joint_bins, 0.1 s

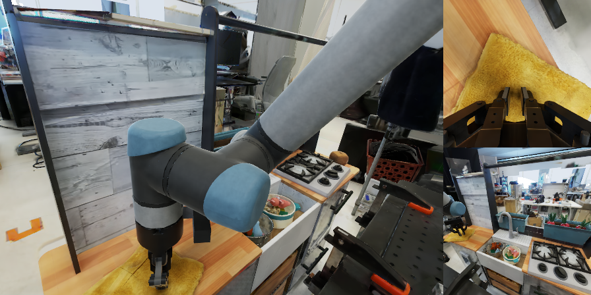R joints -161 -33 91 -148 -90 139, 588 343 33, 1 0 -100, -86 51 -1, 16. Camera 327 458 429, 68 -61 -40, -64 -77 9

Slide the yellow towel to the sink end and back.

128 124 129 131 128 128 56
